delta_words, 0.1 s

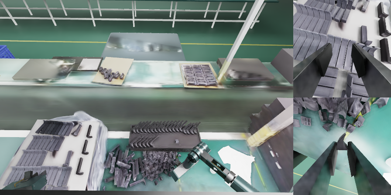R 211 915 210, 0 100 1, 83 -1 56, 17. L -551 824 179, -8 76 64, 98 -7 21, 34. Base. Camera 1003, 1 75 66, 100 -1 0

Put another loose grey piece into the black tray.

R up 9 close 4 L right 0 close 1
